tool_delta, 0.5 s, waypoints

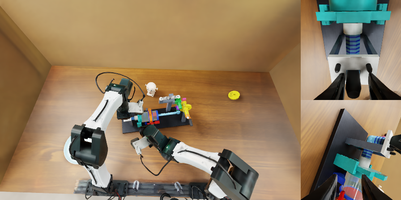R -42 798 260, -51 64 57, -38 -76 52, 32. L -134 775 335, 0 100 -1, 14 -1 -99, 30. Camera 895, 0 87 49, 100 0 0

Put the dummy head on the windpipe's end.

R500500500500500500501 L513481447509504493504
